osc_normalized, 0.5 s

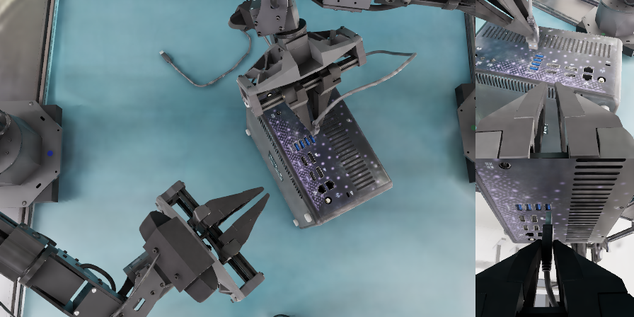R -27 -64 256, -57 -25 -78, 42 -91 -1, 7. L -128 13 274, 61 -75 -25, -78 -63 1, 5. Camera -185 24 793, 20 2 -98, -4 -100 -3

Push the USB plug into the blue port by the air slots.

[-0.039, -0.008, -0.037, 0.000, 0.000, 0.000, 1.00, 0.000, 0.000, 0.000, 0.000, 0.000, 0.000, 0.84]
